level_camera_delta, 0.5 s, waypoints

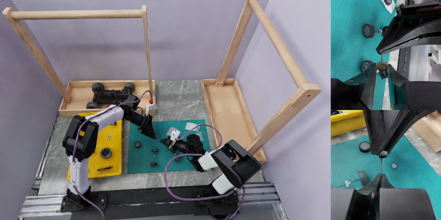R -8 883 413, -88 16 45, 43 -12 89, 1. L -51 863 436, 87 40 -28, 17 -79 -59, 19. Camera 972, 1 82 57, 100 -1 0

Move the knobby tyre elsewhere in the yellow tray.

R500500499500499500499 L511511493500499501494
